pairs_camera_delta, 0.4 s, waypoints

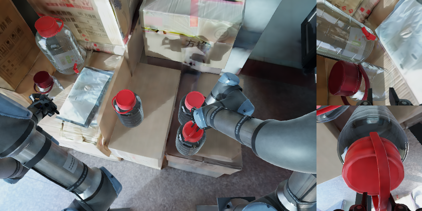R 189 109 1032, -34 70 63, 73 62 -29, 29. L -562 -36 1054, -9 -44 89, 55 72 41, 28. Camera 1832, -2 -43 -90

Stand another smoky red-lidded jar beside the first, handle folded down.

R: position x=+0 y=-1 z=+0 rotation rx=-0.6 ry=+1.2 rz=-0.7 grip=-29 | L: position x=+0 y=+0 z=+1 rotation rx=+0.1 ry=+0.0 rz=+0.2 grip=+1
